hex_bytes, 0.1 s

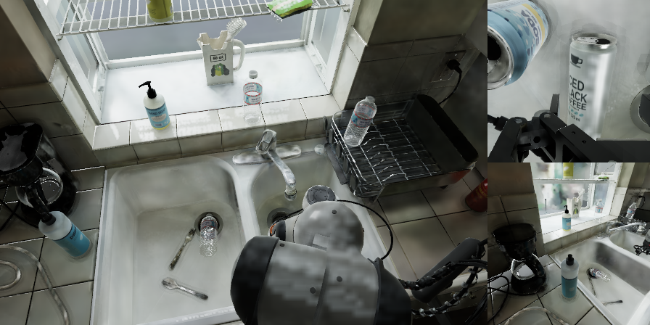R 235 985 422, 15 98 12, -95 11 30, 80. Camera 885, 0 80 60, 100 1 0

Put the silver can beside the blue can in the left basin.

8048037F9800800800159
